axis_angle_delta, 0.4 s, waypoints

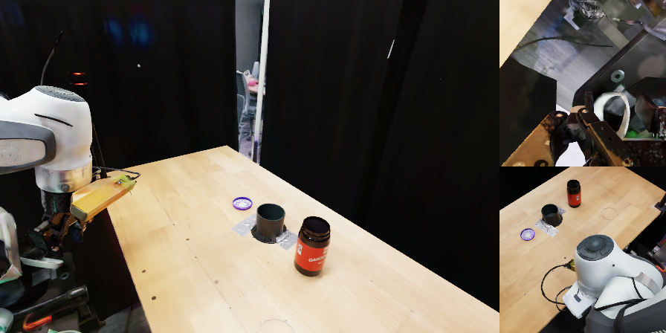R 199 245 62, -22 9 -97, -70 -71 9, 44. Camera 307 -316 487, 49 74 -46, 84 -54 4

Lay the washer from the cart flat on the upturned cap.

position: -0.7 -2.0 -3.6; rotation: -0.39 -0.92 -0.02 6.4; gripper: 3.3
